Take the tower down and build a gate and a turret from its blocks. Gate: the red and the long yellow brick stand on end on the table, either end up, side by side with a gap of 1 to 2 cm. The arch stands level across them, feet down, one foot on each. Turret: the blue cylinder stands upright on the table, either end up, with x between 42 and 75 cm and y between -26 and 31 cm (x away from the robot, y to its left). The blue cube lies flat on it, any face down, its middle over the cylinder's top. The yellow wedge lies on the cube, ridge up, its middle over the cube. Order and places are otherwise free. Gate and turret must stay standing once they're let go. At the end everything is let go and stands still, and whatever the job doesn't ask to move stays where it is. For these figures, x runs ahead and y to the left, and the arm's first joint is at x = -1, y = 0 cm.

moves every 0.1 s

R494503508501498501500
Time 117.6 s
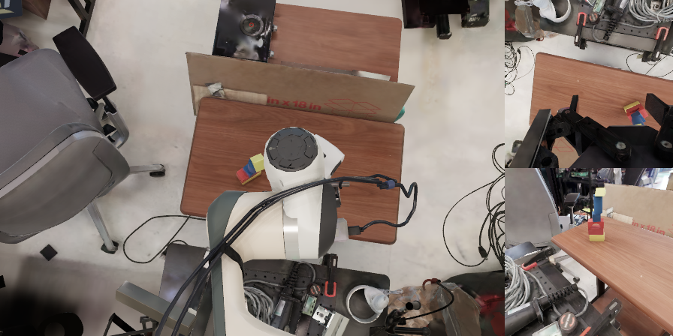C578 R533731277515598488401514492088e515625172

R488506517501496502500
R480511528502493504500
R473514537503490506500
R470515542503489507500
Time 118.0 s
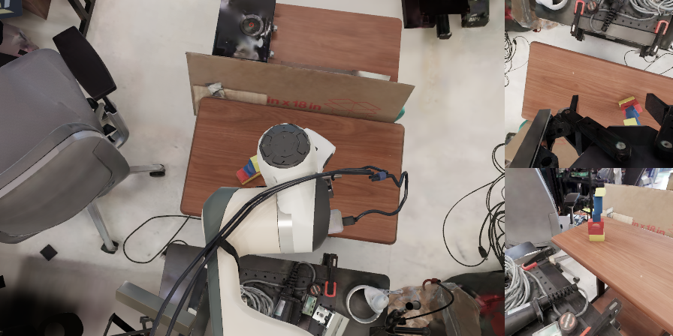C578 R529734283513599491402512486088e516626176

R469515544503488508500
R469516545502487508500
R469515545503487508500
R470516543503488508500
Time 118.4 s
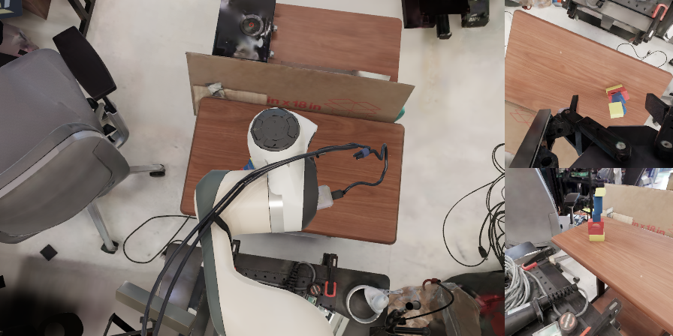C578 R522739294508600496404506474088e516627185

R473516540503489507500
R476514534502491506500
R479512530502492505500
R482509525501494505500
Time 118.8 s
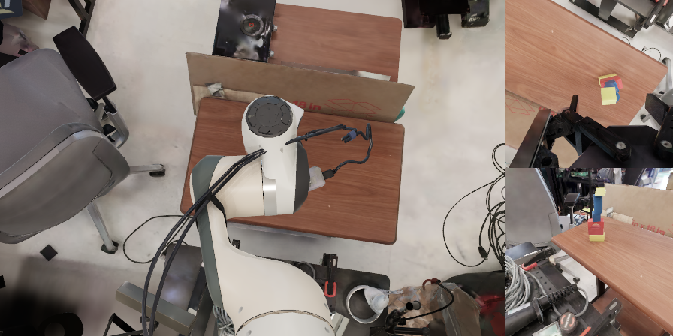C578 R517743302504600498406503466088e517629193

R485508520501495504500
R487508516501497503500
R489507513501498503500
R489507511501499503500
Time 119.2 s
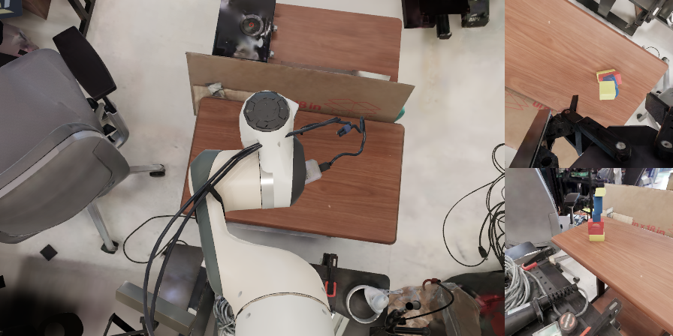C578 R514747306502600499407502462088e517630197

R490507511
R490507511
R490506511
R491504510
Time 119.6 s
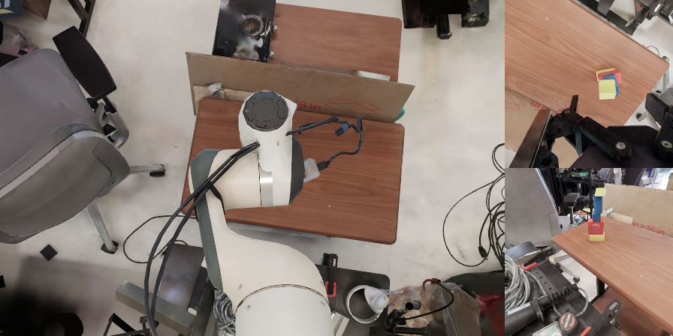C578 R514749307502600499407501462088e517631199

R492502508
R492500507
R492499507
R492498507
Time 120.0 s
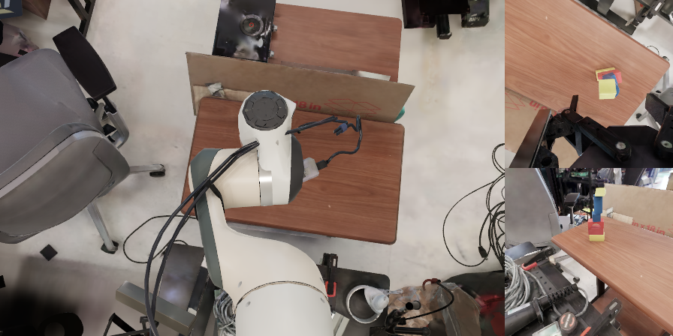C578 R513749307502600499407501462088e517631200

R493498507
R494499506
R496500504
R499501502
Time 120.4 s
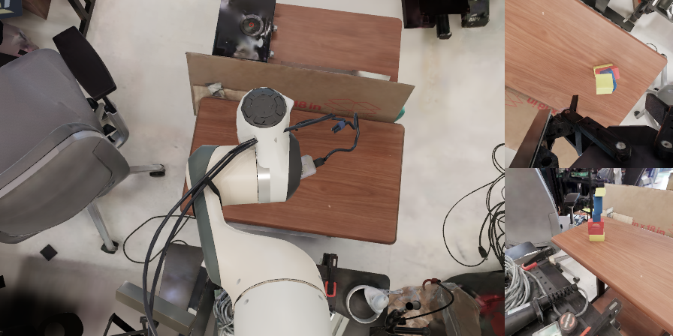C578 R512749309500600500407500462088e517632200

hold
hold
hold
hold
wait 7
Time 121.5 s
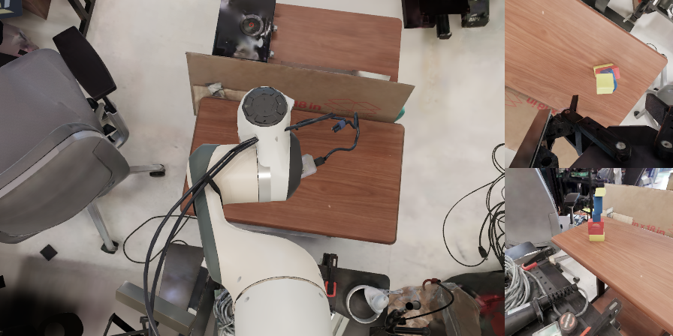C578 R512749309500600500408500462088e517632201

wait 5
R499510499500499500500
R499519500
R499522500
R499526501500498500500
R500526501
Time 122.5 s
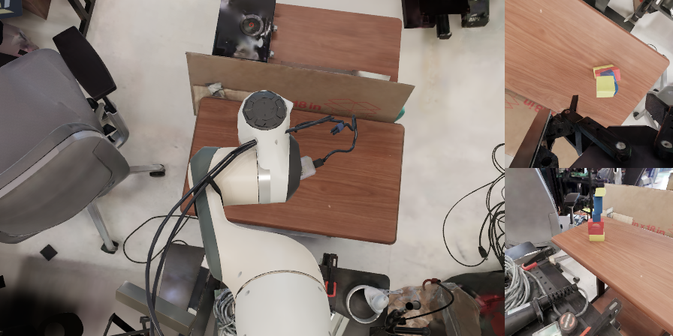C578 R512754309500600500408499461088e517633203

R500524502
R500521501
R501518501
R501514501
